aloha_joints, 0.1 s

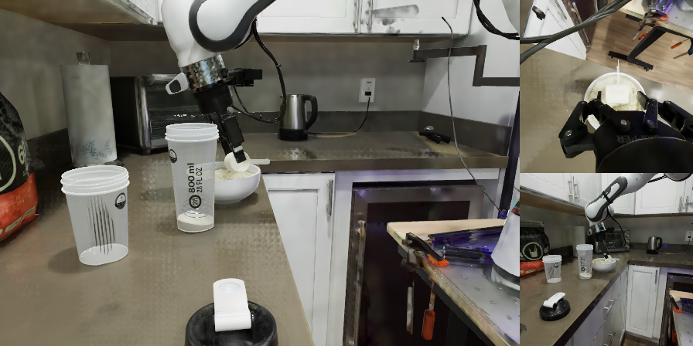R joints -27 25 8 -99 -14 109 -30, 532 -245 96, -31 -8 -95, -31 95 2, 80. Camera 525 563 270, -6 -97 -25, -100 6 0
[-0.478, 0.439, 0.138, -1.734, -0.242, 1.895, -0.531, 0.90]

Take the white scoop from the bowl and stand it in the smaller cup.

[-0.479, 0.430, 0.135, -1.767, -0.261, 1.943, -0.532, 0.90]
